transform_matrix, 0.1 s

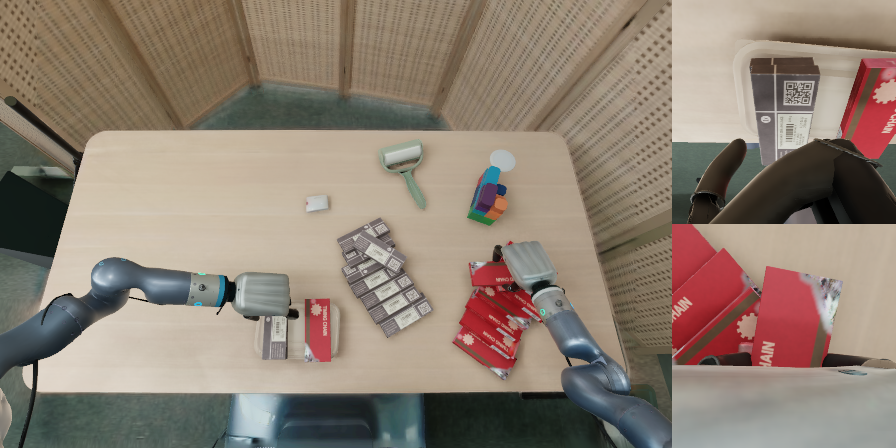R 427 -407 58, -6 25 -97, 97 22 0, 52, tips -19 92 121, -37 134 138, -41 83 88, -49 72 68, -62 80 53. L 314 109 114, -43 -2 -90, 4 -100 1, 55, tips 16 84 125, 32 130 140, 31 77 82, 45 70 68, 61 81 61. Camera 223 -27 897, 36 1 -93, 2 -100 0
right matrix: -0.218 0.974 -0.056 0.427 0.941 0.225 0.252 -0.407 0.258 0.003 -0.966 0.058; gripper: 0.052; thumb: -0.019 0.092 0.121; index: -0.037 0.134 0.138; middle: -0.041 0.083 0.088; ring: -0.049 0.072 0.068; little: -0.062 0.080 0.053
left matrix: 0.903 0.042 -0.427 0.314 0.035 -0.999 -0.024 0.109 -0.428 0.007 -0.904 0.114; gripper: 0.055; thumb: 0.016 0.084 0.125; index: 0.032 0.130 0.140; middle: 0.031 0.077 0.082; ring: 0.045 0.070 0.068; little: 0.061 0.081 0.061

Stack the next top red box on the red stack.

right matrix: -0.215 0.975 -0.059 0.426 0.941 0.223 0.253 -0.408 0.260 -0.001 -0.966 0.064; gripper: 0.028
left matrix: 0.903 0.041 -0.427 0.314 0.035 -0.999 -0.023 0.109 -0.427 0.006 -0.904 0.115; gripper: 0.062; thumb: 0.016 0.085 0.125; index: 0.032 0.129 0.140
